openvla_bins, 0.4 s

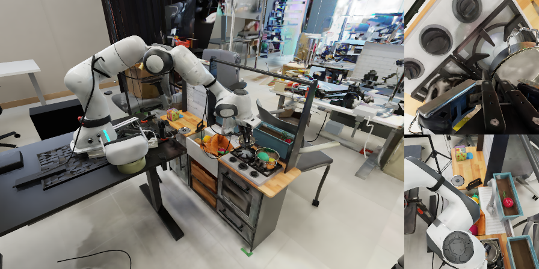R 259 63 1187, 22 78 59, 8 -62 78, 7. Camera 890, 0 -85 -52

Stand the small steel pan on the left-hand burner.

128 141 136 129 128 128 1
